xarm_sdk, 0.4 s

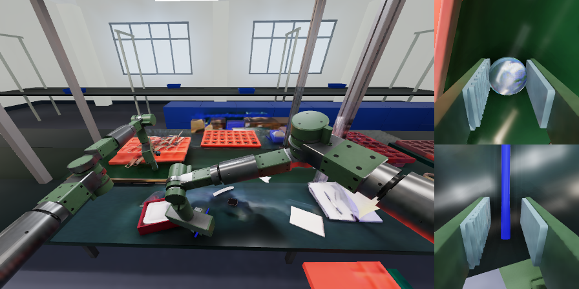R 477 78 15, 27 -10 -96, -33 -94 0, 27. L 817 361 65, 6 -9 -99, -92 -40 -1, 31. Base. Camera 133 -3 580, 88 1 -48, 1 -100 0
right.set_servo_cartesian([477.2, 78.2, 14.8, 179.9, -16.9, -19.4])
right.set_gripper_position(267)
left.set_servo_cartesian([816.6, 360.8, 65.0, -179.2, -6.1, -66.5])
left.set_gripper_position(310)
base.move(0.0, 0.0, 0.0)

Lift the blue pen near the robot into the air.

right.set_servo_cartesian([477.1, 79.7, 14.8, 180.3, -16.9, -19.4])
right.set_gripper_position(0)
left.set_servo_cartesian([816.4, 360.8, 65.0, -179.1, -6.1, -66.6])
left.set_gripper_position(0)
